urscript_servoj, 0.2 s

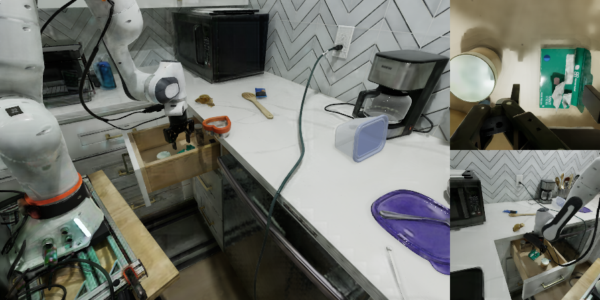R joints 6 15 10 -143 -7 158 106, 448 134 -124, -1 -1 -100, 100 8 -1, 69. Camera 37 -609 404, 55 62 -56, 74 -67 -1
servoj([0.0986, 0.2639, 0.1781, -2.4904, -0.1171, 2.7508, 1.8566])
rq_move(54)

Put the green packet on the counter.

servoj([0.0988, 0.3222, 0.1663, -2.4438, -0.1320, 2.7762, 1.8490])
rq_move(52)
